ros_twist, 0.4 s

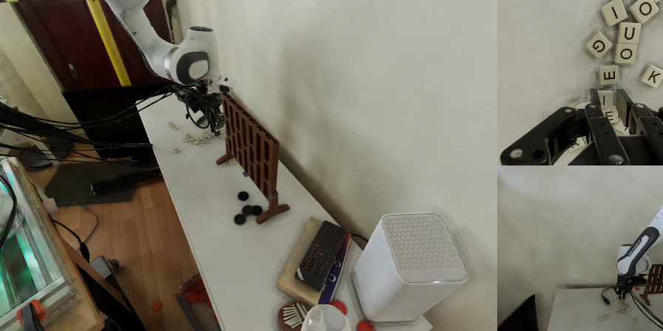R 631 50 23, -1 0 -100, 17 98 0, 23. Camera 182 -580 568, 50 52 -69, 69 -72 -3

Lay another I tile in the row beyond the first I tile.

twist: {linear: {x: 0.004, y: 0.001, z: -0.012}, angular: {x: 0.00, y: 0.00, z: 0.00}}
gripper: {position: 0.024}
